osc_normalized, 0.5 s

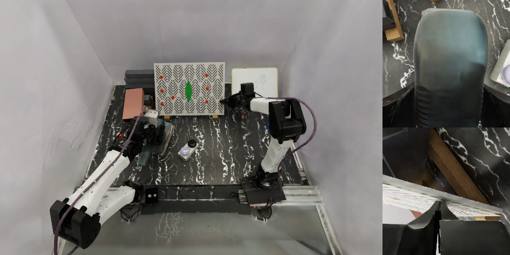R 478 -205 84, 70 32 -64, -61 -19 -77, 0. L 251 191 148, 69 -26 -68, -36 -93 0, 69. Camera -150 46 852, 52 -4 -86, -11 -99 -2

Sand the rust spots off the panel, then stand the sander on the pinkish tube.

[0.000, 0.000, 0.000, 0.000, 0.000, 0.000, 1.00, -0.002, -0.008, -0.002, 0.004, 0.002, -0.016, 0.37]
